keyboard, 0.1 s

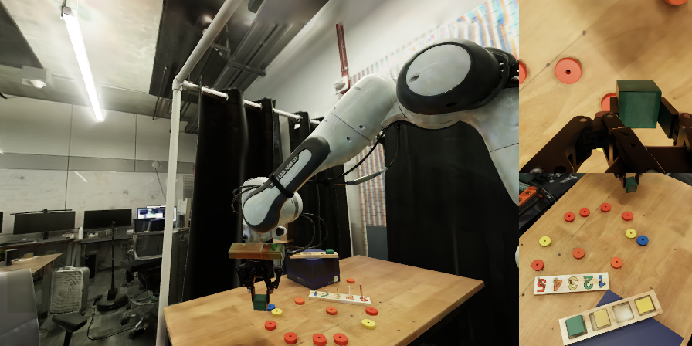R -10 274 654, 0 100 9, -98 -2 20, 36. Camera 381, 1 -14 99, 100 5 0

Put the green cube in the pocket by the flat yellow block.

> d5 r3 w9 x36
